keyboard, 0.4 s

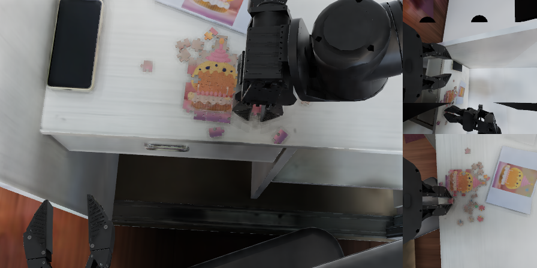R 88 770 235, 0 100 0, 100 0 -9, 18. L -171 655 69, -14 26 95, 99 2 14, 50. Camera 797, 0 97 25, 100 0 0

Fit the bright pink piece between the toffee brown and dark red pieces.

R> f9 x3
